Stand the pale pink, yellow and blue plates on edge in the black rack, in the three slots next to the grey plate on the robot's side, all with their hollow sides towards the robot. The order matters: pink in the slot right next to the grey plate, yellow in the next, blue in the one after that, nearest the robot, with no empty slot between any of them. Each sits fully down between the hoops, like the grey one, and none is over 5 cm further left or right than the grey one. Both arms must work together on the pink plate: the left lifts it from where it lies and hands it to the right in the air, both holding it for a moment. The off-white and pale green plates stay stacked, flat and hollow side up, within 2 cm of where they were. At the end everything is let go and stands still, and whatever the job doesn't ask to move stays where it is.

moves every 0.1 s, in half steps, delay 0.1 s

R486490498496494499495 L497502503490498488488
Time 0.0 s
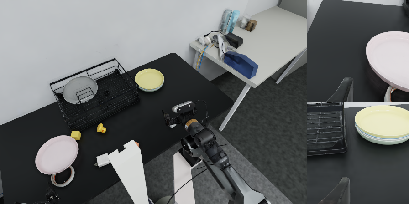C552 R524658369458535584589501545100 L400660278449534579582492556100

R473478496491486497495 L496504507482494475488
R460468495490482496492 L493502513476492467481
R457458495491480497494 L491504516476490461486
R455458498491480497492 L489508523475490460481
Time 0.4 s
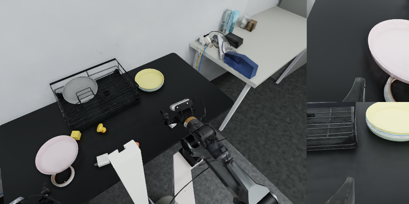C552 R520655367452541577585502552090 L399661280453550573579487560076

R455458498491482497494 L487510526475490457487
R453462500491482495492 L484512529475490457481
R452462501491482495494 L482514530478490457486
R450466500491484495492 L481520534478494457481
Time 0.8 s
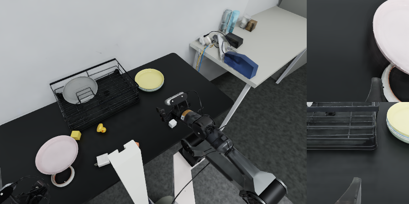C552 R513649367445547569579504561080 L396662284463570561571480567052

R450468500490484493494 L480522539478494457486
R452472498491486492492 L477526542479496455482
R452472498491488492495 L474528542480496454488
R452474501491490492493 L474532542483496454491
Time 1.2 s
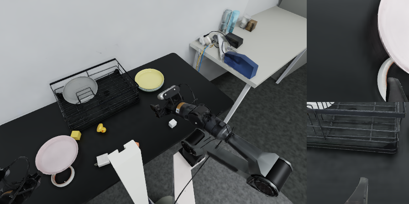C552 R505645366439552560573506568071 L392665289477583551565474572031

R452474504493490490495 L473534543483496454500
R456478505494492492492 L476536540485498455500
R462480505497492492495 L478530535489498459500
R469484504496494493500 L484526529492498465500
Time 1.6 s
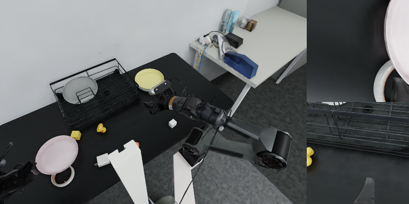C552 R497641366438558553568506573061 L386672296500591541554466577025

R480488503497496494500 L493518519495500476500
R483490503498496496495 L498514514497500480500
R483492500498496496495 L496514513498500482500
R482492502498496496500 L496514513498500482500
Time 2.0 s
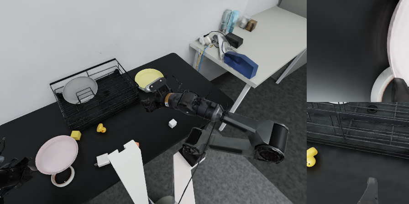C552 R494640366438560551567506574057 L383674299509592538550463578025

R483492500497496497500 L496512513498500482500
R486492503 L499510513500500483500
R484492502500496497500 L499510513500500483500
R484494502498496496500 L499512513500500483500
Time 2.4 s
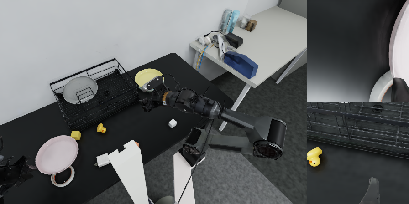C552 R492639366438561549565506575056 L381676300515592537547460579025

R489494503 L500508508498500487500
R493496502 L504504507500500492500
R496498502 L507500504500500494500
R496498502 L507500504500500494500
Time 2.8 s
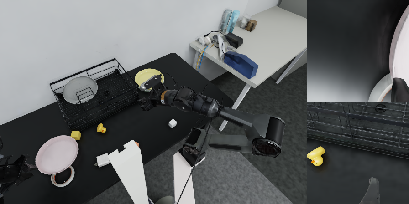C552 R491638366438562548564506576056 L381677301518591536546459579025

R496498504 L507500504500500494500
R496498504 L506500503500500494500
R497496503 L506500503
L504500501
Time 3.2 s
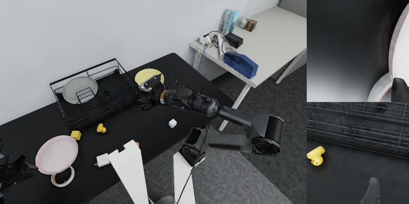C552 R491638366438562547564506576056 L381677301520591536546459579025

hold
hold
hold
hold
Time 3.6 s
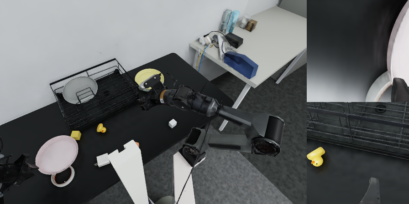C552 R491638366438562547564506576056 L381677302520591536545458579025

R480494498499494499500 L499520504
R459488497497490494500 L499540507
R443482493494488492492 L497554509
R438482490491488492492 L497558511
R439484492493488490492 L502552513
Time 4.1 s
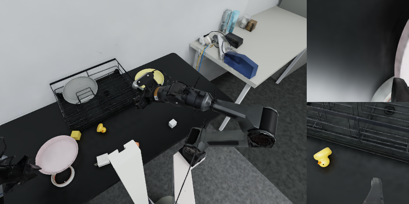C552 R483635366438566542559504581049 L382684303522591536543458580025

R439484492494488492500 L505544513
R439486489494488492495 L504532510
R439486489494488492500 L504524507
R440486487494488492494 L503514503501502501475
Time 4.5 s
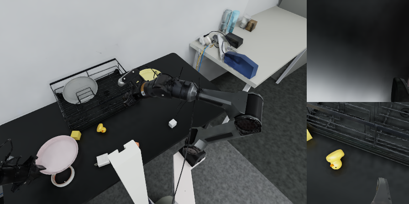C552 R472633365440571536554503584042 L382689305522590537543457579025

R440486487496488493495 L503510500501502501475
R439486486496488493494 L503480500500502503489
R439486486497488492500 L501452499
R440486487497488492494 L507426507510506512500
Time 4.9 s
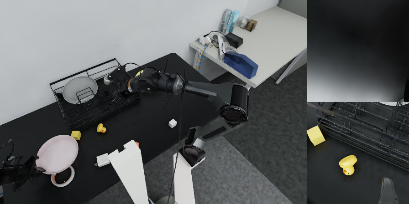C552 R462631364441574531549503587035 L382689305522590537543457579004

R443488487498488493500 L513410515520514522500
R460492490498492496500 L513430515519514521496
R461492488497492497500 L520434519520516522496
R456490488498490496500 L525430526525516523496
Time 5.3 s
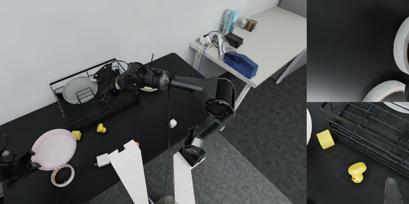C552 R453629363442577527543501590031 L383677307514589544552455573004

R463492490497492497500 L519440524522514521496
R460490487497492497500 L516436532525512523496
R457490487498492496500 L517432538528512526496
R464490488500492497500 L512442534523508525496
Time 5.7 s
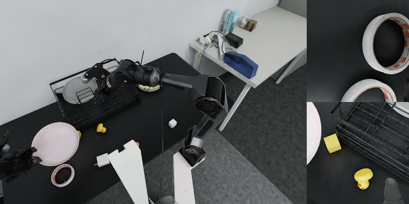C552 R445628362442578524539500592031 L387667311510584553562453562004

R461492488500492497500 L511436538528508526496
R457490487499490499500 L511432544529508528496
R461492488499492499500 L510438539526506525496
R463490487499492499500 L510434542526506525496
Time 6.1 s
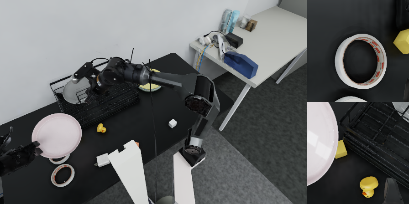C552 R438627361443579521534499594031 L390659317503577564571453552004

R464490488499492499500 L510434542526506525497
R464490488499492499500 L510434542526506525496
R477494489500494500500 L504448531520502519497
R481494491500494500500 L499452527517500519496
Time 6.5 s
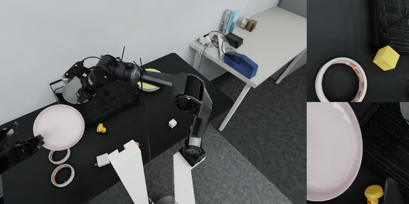C552 R432626360443580519530499595031 L393652323499570571578456544004

R483494492 L499452524516500518496
R483494492 L499452524517502517496
R484494491499496501500 L499454521516502515497
R488494492 L498456520515500514496
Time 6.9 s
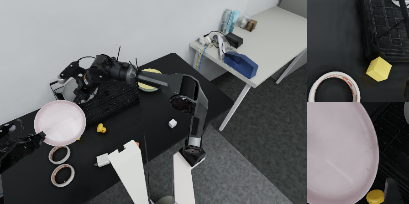C552 R429625359442580519529498596031 L394649326497566575581458540004

R490494493 L498458517515500514496
R490494493500496500500 L498460517513498512496
R490494493 L498460517513498512497
R491496492 L498462514513498512496
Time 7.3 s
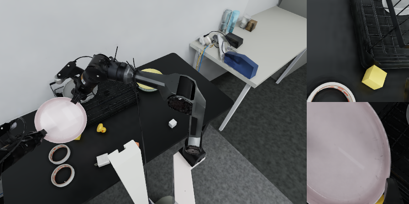C552 R427625359442580518527497596031 L395646328495563577584460538004

R494496492 L496466510512498508496
R497496494 L493470507510498507496
R500496494 L494472506509498505496
R501496496 L493474504507498507496
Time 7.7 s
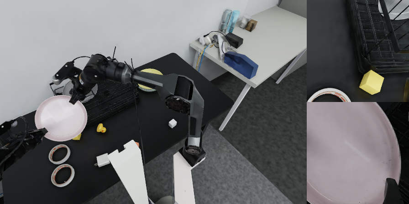C552 R427625358442580518526497596031 L395645329495562578584461536004

R501496496 L493476504507496507496
R501496496 L494478503506498506496
R501496496 L496486502
R501496496 L499494501
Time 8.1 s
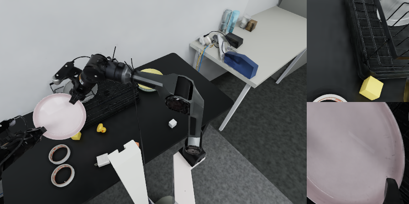C552 R427625358442580518526497596031 L394642329493560580585462536004

R500496497
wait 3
R493508504496500504492
R486518506493502507492
R482524508492502509500
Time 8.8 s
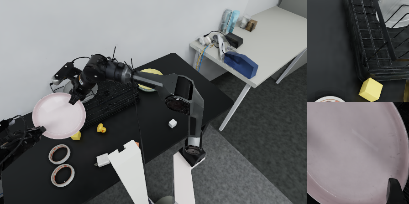C552 R426625357441579516526500597023 L394642330492559580585462536004

R483524512495502509500
R485522513497502506500
R486522512
R485524510
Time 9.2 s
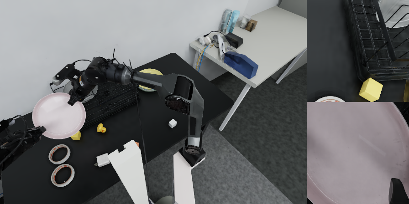C552 R424627357438577514527504596023 L394642330492559580585462536004

R486526512
R488526510
R489524512
R492520509500502500477
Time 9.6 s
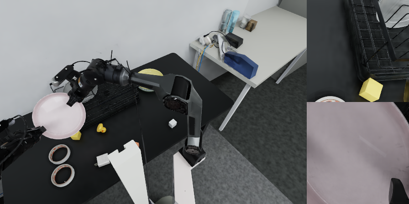C552 R422629358438577514527504596023 L394642330492559580585462536004

R495516509500502500477
R496514507500500500491
R494514500
R494514500
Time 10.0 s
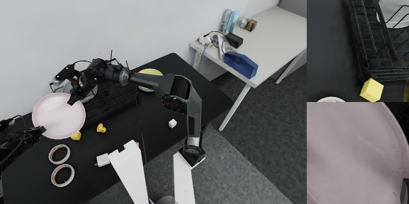C552 R422630360438577515528504596004 L394642330492559580585463536004

R496514502
R496512502
R497512500
R499510501
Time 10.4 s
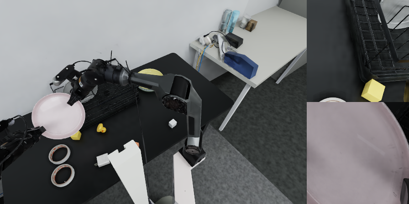C552 R422630360437577515527504596004 L393642329491559580586463536004

R499510501 L504500501
R499508501 L504500501
R500506500 L504498501
R500506500 L504498501
R500504500 L503498500
R500504500
R500504500
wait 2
L501498501501500499521
L501498501501500499521
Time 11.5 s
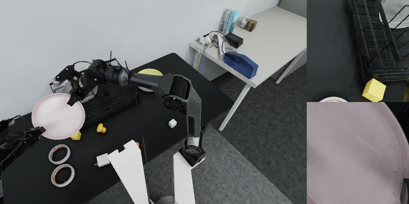C552 R421631360438577514527504596004 L393642329491559580585462537009

L501498501500500500514
R501478499 L497506497
R501474499 L497506497
R501474499 L499506499
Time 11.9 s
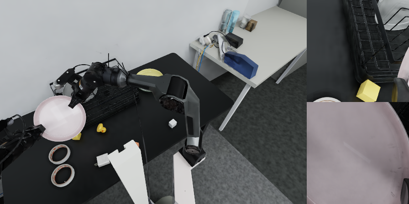C552 R421635360440579514527504596004 L394641330492558581584460537023

R501476499 L499506499
R500478500 L499490477
R499482501 L502476458
R495482523514498500497 L494460475503502491500
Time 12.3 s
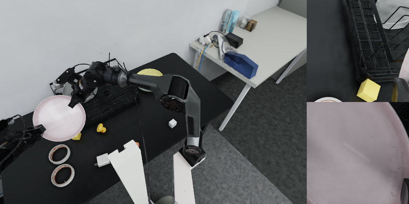C552 R422633359439578514527504596004 L395638328492558581586462535023

R493482543530494495497 L483456498505504483500
R490478557541490492497 L472450529511506477500
R490482562546488489497 L467448546513510471500
R494496544532492489497 L475470535509506479500
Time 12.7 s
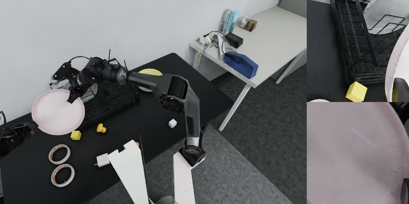C552 R420627364438575522523490597004 L393630329500555584583454530023

R495490543532492489497 L474470536511508477500
R493482548537492491497 L467464543513510474500
R494488538530494492497 L473472535511508480500
R493484543532494492497 L470468535514510480500
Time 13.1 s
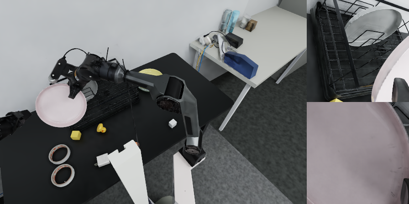C552 R419623371439572534516469594004 L388622336512547587577441522023

R493482548537494491497 L464460541516514477500
R494488541528496491497 L471470533514512480500
R494488544531496491497 L482488516507504487500
R493484551536496488497 L490502504503500494500
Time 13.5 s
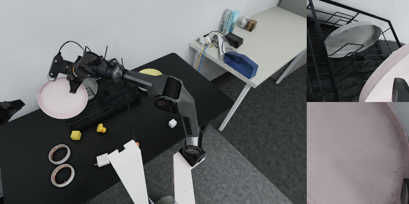C552 R418619376439567542512455589004 L385617341521540589573433513023

R489484558543494486497 L490506502
R487484563548494485497 L490506502
R485490565546494483497 L490508502
R482494568546492483497 L493506502
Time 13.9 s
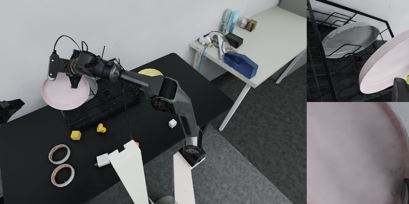C552 R416615384442560555503434575004 L384617342522540589572432512023

R479502568545492482497 L494504500
R479508563541492483497 L497504500
R482512551534494485497
R484514543527496487497
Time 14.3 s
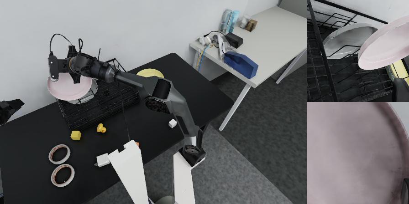C552 R413615392443553563495421561004 L384617342522539589572432512023

R488514536521496490497
R490512531517496491497
R491512530515498493497
R491514527515498493497
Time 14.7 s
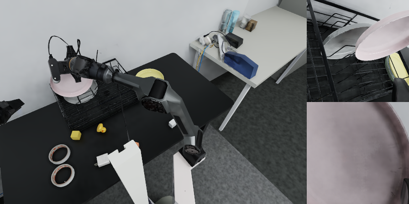C552 R411617396444549566488416553004 L384617342522539589572432512023

R491514527515498493497
R491512527514498491497
R495512523510498493497
R498510517507500496497
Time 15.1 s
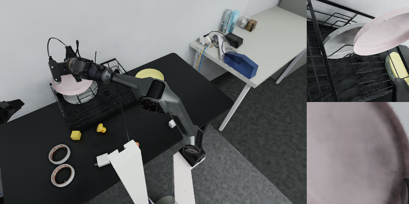C552 R410619399444547568485413548004 L384617342522539589572432512023

R500506514506500497497
R499506513
R500508511
R500508511
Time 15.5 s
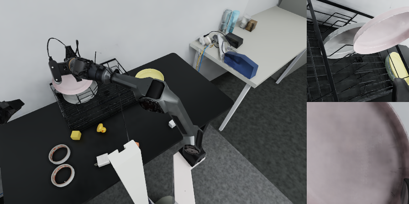C552 R410618399444547569485413547004 L384617342522539589572432512023

R500508511
R502510507
R500508503
R500506500
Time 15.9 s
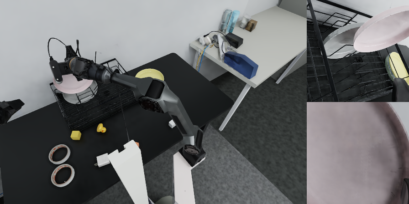C552 R410619401445546569484412546004 L384617342522539589572432512023

hold
hold
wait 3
R499516510501498501497
R501532520504496504497
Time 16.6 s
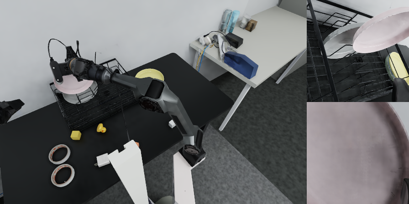C552 R410620401445546569483412545004 L384617342522539589572432512023

R503542520504496504497
R505538513
R506540503
R507542496
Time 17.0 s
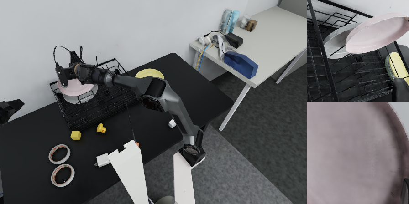C552 R410630403443545569483412543004 L384617342522539589572432512023

R506544497
R506546497
R504546498
R503542500499502501497
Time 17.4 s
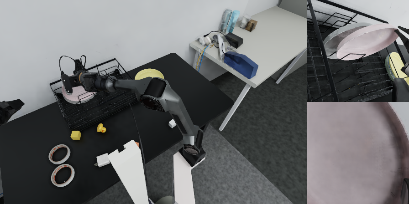C552 R411639403443544569483411543004 L384617342522539589572432512023

R501534501
R501522501
R501522501
R503522503
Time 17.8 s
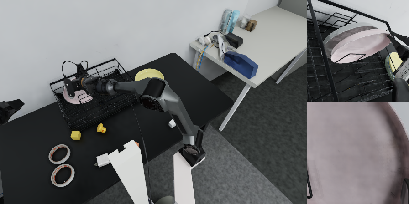C552 R411643403442544569484412544004 L384617342522539589572432512023

R503524503
R503522503
R503522503
R504520504
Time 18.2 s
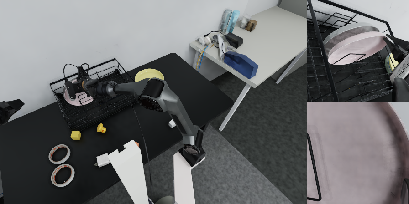C552 R411647402442544568484412544004 L384617342522539589572432512023

R504518504
R504514504
R504508504
R504504504
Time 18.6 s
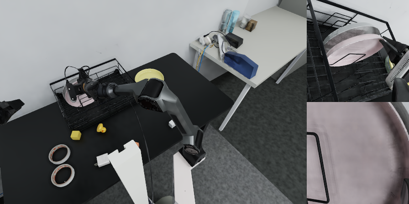C552 R411649402442544568484412544004 L384617342522539589572432512023

R506502506
R506502506
R506502506
R504500504
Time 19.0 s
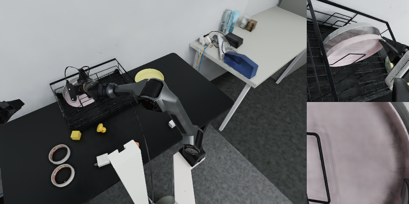C552 R411649402442544568484412544004 L384617342522539589572432512023

R503500503
R503500503
R503500503
R503500503
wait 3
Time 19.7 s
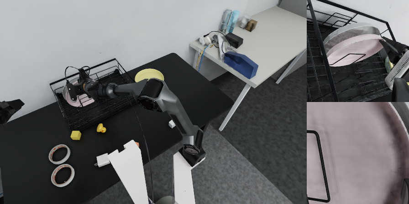C552 R411649403443544569484411544003 L384617342522539589572432512023

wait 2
R500500500499500501514
R500500500499500501514
R500500500499500501510
hold
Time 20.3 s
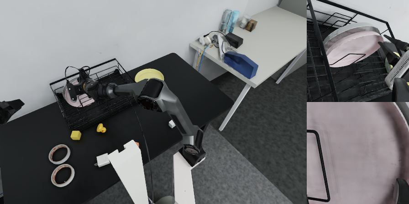C552 R411649403443544569484412544016 L384617342522539589572432512023

hold
hold
hold
R515486484
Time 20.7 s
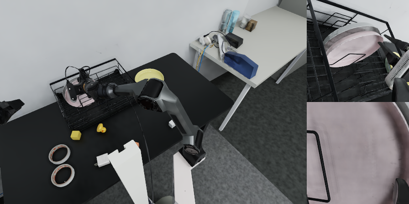C552 R411649403443544569485412544016 L384617342522539589572432512023

R530474471
R548474479490510504500
R556480493483518506500
R565494510473528511500
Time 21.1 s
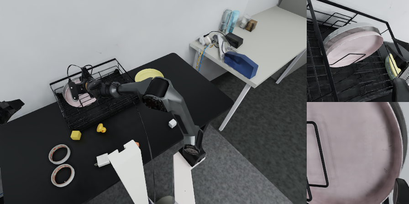C552 R417645401444545570489413547016 L384617342522539589572432512023

R573506519468532511500
R577512529466536509500
R582514536465538511500
R583516535465538511500
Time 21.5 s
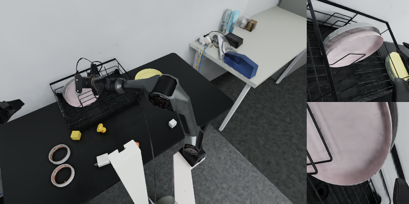C552 R428645404454554570506423563016 L384617342522539589572432512023

R582518533466536512500
R580518532468536511500
R579520530468536511500
R579520528468536511500
